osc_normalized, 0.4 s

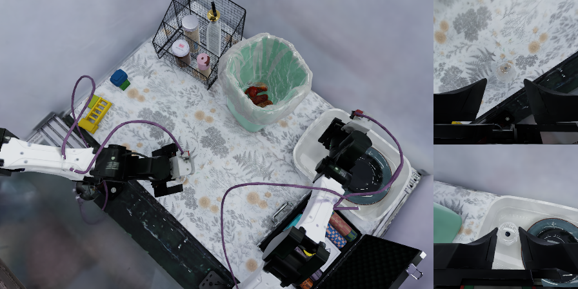R 642 -232 110, 83 21 -52, 25 -97 0, 51. L 181 90 115, 44 -37 -82, -64 -77 0, 88. Camera 188 -95 963, 18 16 -97, 66 -75 0

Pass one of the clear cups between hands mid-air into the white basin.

[0.000, 0.001, -0.006, 0.008, 0.001, 0.000, 0.16, 0.000, 0.000, 0.000, 0.000, 0.000, 0.000, -0.94]
